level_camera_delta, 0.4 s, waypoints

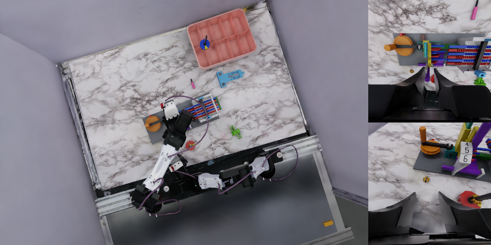R -69 1431 -96, -54 26 80, 83 -2 56, 60. L -45 1318 65, -19 87 46, 92 -1 38, 22. Camera 1462, 0 100 5, 100 0 0

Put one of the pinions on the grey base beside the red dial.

R478504522499498502487 L500500500500500500501
